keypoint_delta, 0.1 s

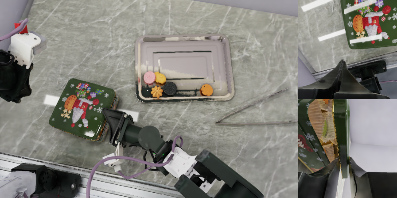R -135 687 116, -94 15 31, -12 -99 12, 16. L -308 537 156, 16 94 29, 87 0 -50, 0. Camera 767, -1 97 24, 100 1 0

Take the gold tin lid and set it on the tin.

R510500488499488500502520495 L500500500500500500500500500
